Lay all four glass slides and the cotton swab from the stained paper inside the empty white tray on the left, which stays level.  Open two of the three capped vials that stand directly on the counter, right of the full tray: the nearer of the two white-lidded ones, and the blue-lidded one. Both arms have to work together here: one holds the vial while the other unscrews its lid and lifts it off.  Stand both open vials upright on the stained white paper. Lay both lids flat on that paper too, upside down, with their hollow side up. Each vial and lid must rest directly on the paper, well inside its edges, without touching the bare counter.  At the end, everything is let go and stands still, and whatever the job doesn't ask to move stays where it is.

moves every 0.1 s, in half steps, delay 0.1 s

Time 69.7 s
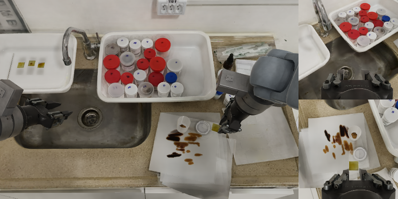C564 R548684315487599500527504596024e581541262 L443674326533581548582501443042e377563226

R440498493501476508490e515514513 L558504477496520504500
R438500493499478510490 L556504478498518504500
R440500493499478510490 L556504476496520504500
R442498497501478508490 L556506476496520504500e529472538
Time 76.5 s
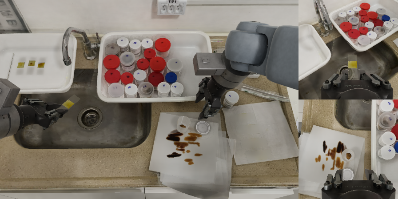C564 R535682329483598496494503600052e590554273 L439673328532581549583500445024e379560225

R548504530503514492500e510508503 L446512546504474496490
R548506528503514490500e510508503 L450516550504474496490
R546506528501512492500 L457516557504474498490
R546504530501512492500 L461516561504476498490
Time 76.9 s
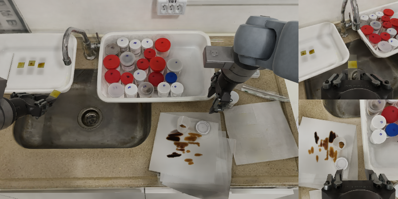C564 R544683334488599498503503600052e591555274 L428675337524578557592500462024e377564228

R546504528501512492500 L467516558504478498490
R544506528501512492500 L465518557504478498490
R546508528501512492500 L467518560504478498490
R548508528501512490500 L463520563504476500490e496528548
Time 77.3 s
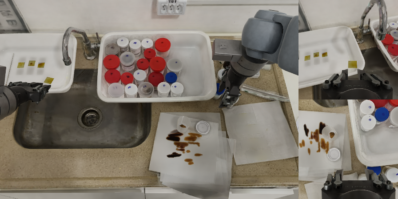C564 R553684339493600499511502599052e591556275 L422678350515576563597500477024e376568236

R532506521503510492500e481494507 L474514544502484500490e497522534
R532506521502508494500e479494508 L477514542504484498490
R540506523501510492500 L470518554504480498490
R536504523500510494500 L472528552502484500490
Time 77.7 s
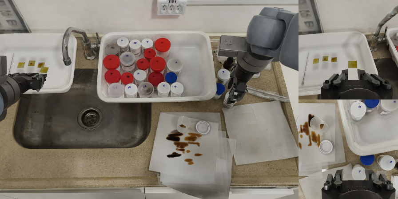C564 R561686343498600500518501598052e589556277 L416680360507574567600500491024e376571244

R523504516500506496500 L478528546502488500490
R511502509 L483538539502490500490
R506500504 L487542537500494500490
Re478488502 L491556533
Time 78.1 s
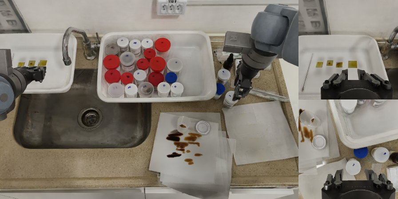C564 R565687345500600500522500598052e588556278 L412686369502573568600499499024e379574255

Re474488502 L495562538
R502498504 L497570536
R500498504 L496546524
L497534518e504528524
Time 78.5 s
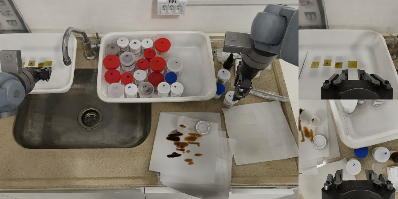C564 R565687345501600499522501598052e585555278 L412698376501573568600499499024e382580265

L498534522e504530524
L497534514
Re482492501 L495524508
Re484492501 L502510506502500502514
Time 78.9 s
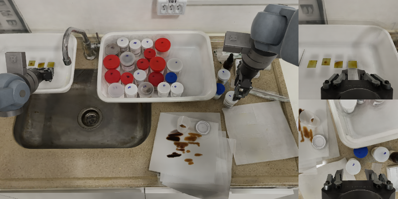C564 R565687345501600499522500597052e585555278 L411704379501573568600499500024e383584269

L502504502500500502511
L501486492500500500508
L501472486
L501470486
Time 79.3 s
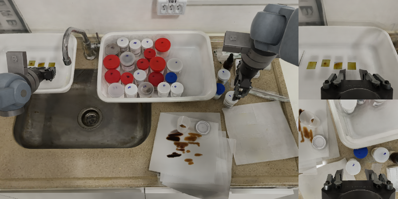C564 R565687346501600500522500598052e583554278 L412702379500573569600500500034e383584269

L501480486
L499484488
L499488490
L499490492
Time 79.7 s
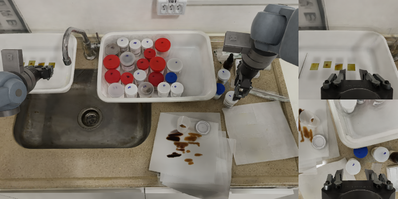C564 R565687346501600499522500597052e583554278 L412697378501573569600499500034e382581266

L499492492
L499492492
L499492492
L499494492
